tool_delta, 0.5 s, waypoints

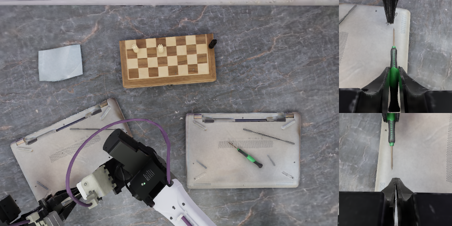R -162 670 -186, -71 58 -39, -48 0 87, 2. L -246 667 -241, 82 32 48, 50 0 -86, 12. Camera 739, 0 100 -3, 100 0 0

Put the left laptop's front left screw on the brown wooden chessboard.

R464608409443491547498 L502458497519500496488
